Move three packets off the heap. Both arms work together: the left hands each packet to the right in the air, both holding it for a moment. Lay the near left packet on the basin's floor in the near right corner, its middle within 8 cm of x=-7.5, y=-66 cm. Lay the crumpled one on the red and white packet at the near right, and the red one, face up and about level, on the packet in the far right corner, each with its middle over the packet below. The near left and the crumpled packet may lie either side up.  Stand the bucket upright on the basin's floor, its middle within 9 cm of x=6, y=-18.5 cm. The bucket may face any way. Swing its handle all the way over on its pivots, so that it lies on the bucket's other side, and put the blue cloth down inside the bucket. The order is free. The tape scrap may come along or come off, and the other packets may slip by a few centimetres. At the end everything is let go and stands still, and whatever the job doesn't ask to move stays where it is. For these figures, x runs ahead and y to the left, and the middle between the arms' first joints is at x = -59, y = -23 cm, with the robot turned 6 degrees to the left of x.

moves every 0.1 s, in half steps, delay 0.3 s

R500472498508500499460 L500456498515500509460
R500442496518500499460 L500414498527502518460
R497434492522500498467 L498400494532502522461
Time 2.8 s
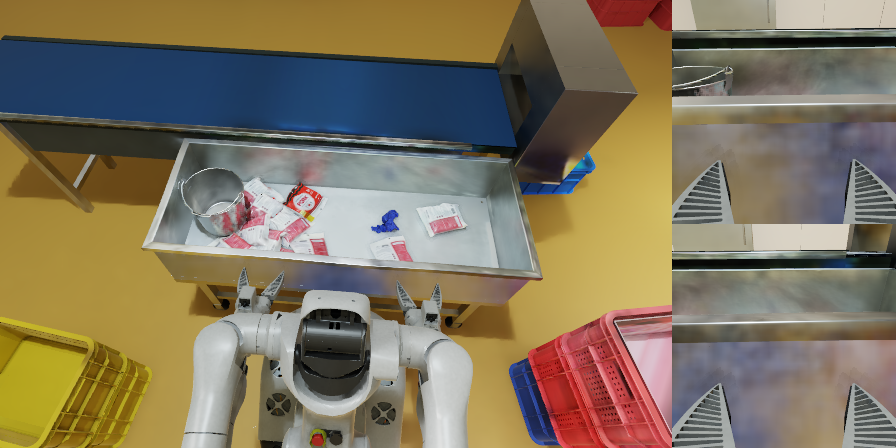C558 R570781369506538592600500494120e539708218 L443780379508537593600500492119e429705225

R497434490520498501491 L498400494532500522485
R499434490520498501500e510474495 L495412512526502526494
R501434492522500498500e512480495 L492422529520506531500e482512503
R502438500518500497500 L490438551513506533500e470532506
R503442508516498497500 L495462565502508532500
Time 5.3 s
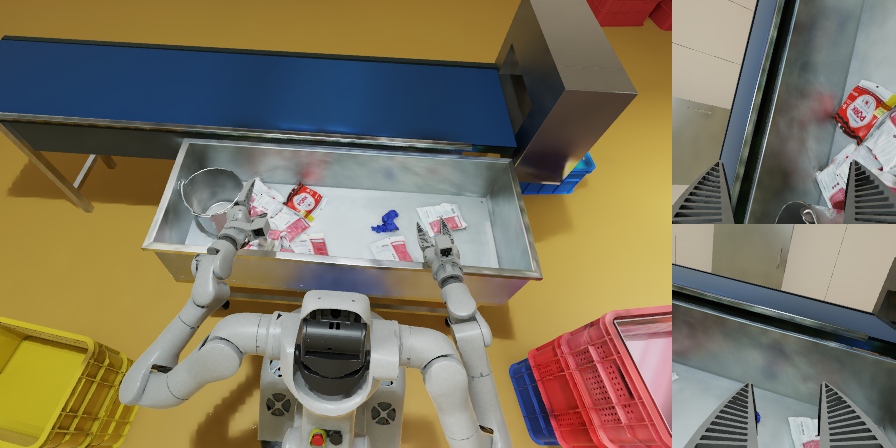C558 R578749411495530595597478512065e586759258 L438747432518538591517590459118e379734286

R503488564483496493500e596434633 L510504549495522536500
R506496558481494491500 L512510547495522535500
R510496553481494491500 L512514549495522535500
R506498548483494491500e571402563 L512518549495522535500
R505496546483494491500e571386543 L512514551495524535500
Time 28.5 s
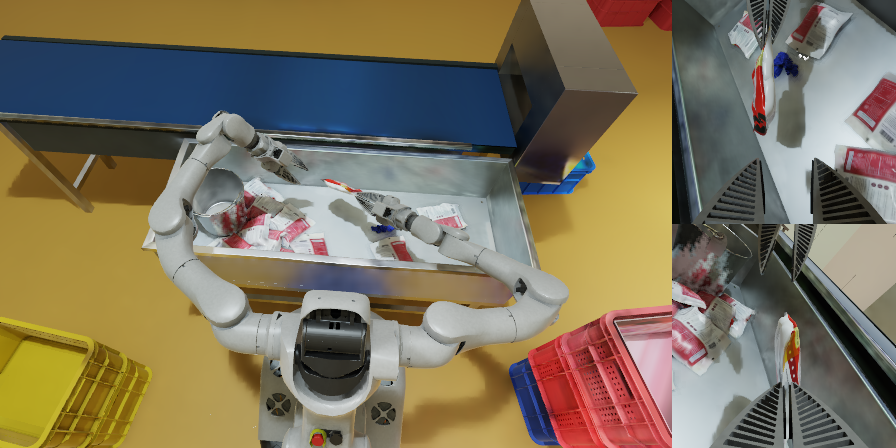C558 R523768449437537568537437568005e626716323 L471757462554583515454544423048e399685370

R575502488489524487497 L466492503506506522500e512456499
R578500494489528485497 L465474511510508521500
R554498498493520488497 L474484506507506516500
R552490500493520486497 L470488506507506518500
R569484505491528483497 L458494503508508525500e514458495
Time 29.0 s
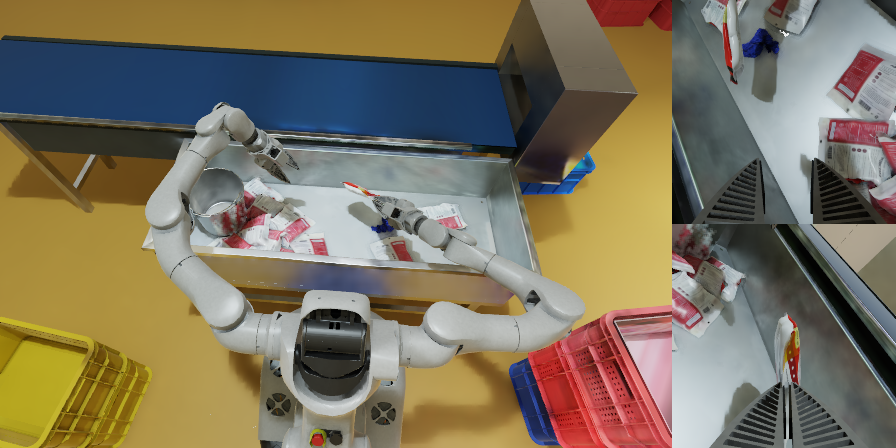C558 R540770445455550574543439567005e628712315 L462757463540590516444538427048e401678370

R544494501495518488497 L478486504507506516500
R542498499493516488497 L481478507507508516500
R562502495489526485497 L460492505508508523500
R544496499493518486497 L474492504505506516500
R542498499493516486497 L476492502505506516500e514466495
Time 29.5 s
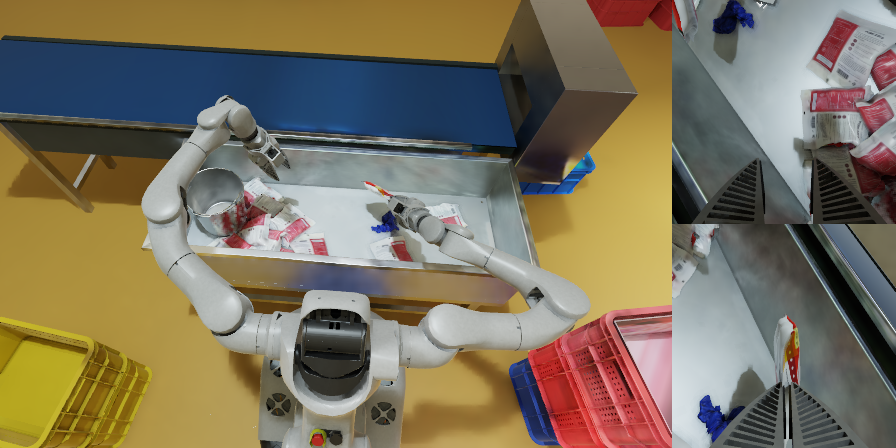C558 R554769445476559577549439562005e628708319 L453755464526595519434531432048e403670369

R564500497489526483497 L460494503506508524500e516462493
R546498501493518486497 L482478507507506516500
R542496501493516486497 L478488506507506516500
R564502495489526483497 L458500503506508524500
R544496503493518486497 L472498500503504516500e514470493
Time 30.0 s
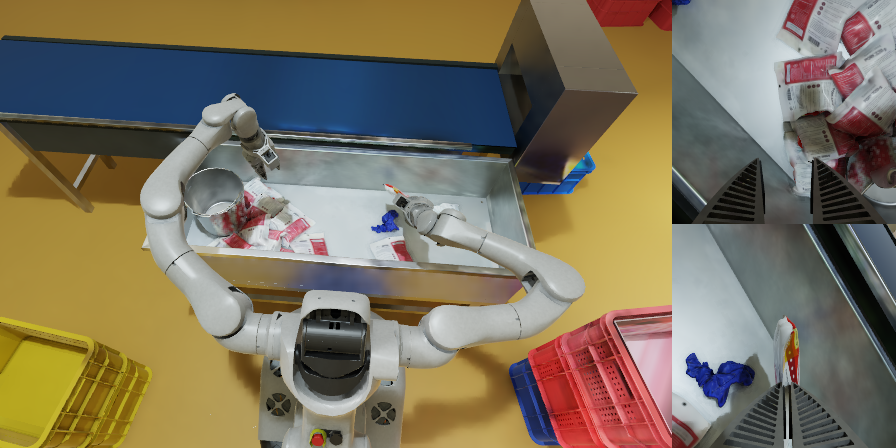C558 R568769444499567574554438557004e626703330 L444755464510597522426522437048e405664368

R542498503493516486497 L474500500505506518500e516466493
R564502497489526483497 L467488511510510523500
R546500503493518486497 L479492508507506516500
R544506505493516488497 L474502504505504514500
R562518499487524485497e473464540 L458508505506506522500e514474493
